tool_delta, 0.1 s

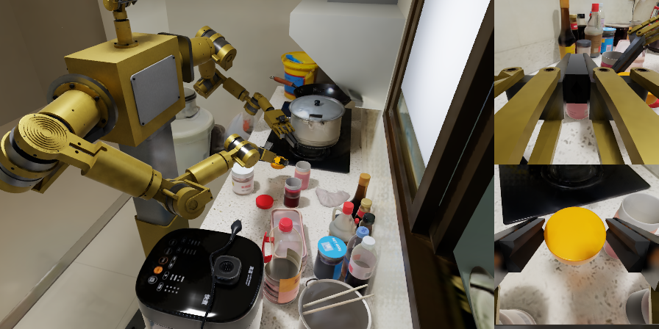R 131 749 1124, 47 61 64, 81 -1 -58, 64. L 200 705 1194, 37 18 -91, -93 1 -38, 0. Camera 873, 0 56 83, 100 0 0

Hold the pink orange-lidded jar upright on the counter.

R490501507499500499459 L500500500500500500500
